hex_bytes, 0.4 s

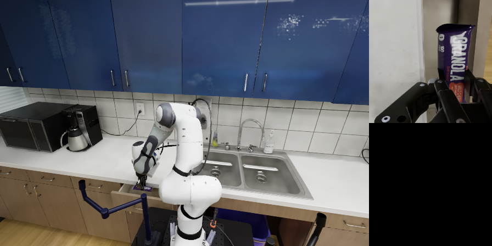R -282 891 945, 0 100 0, -19 0 -98, 29. Camera 1069, 0 40 92, 100 0 0

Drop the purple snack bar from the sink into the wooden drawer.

7FE80480180780080B732
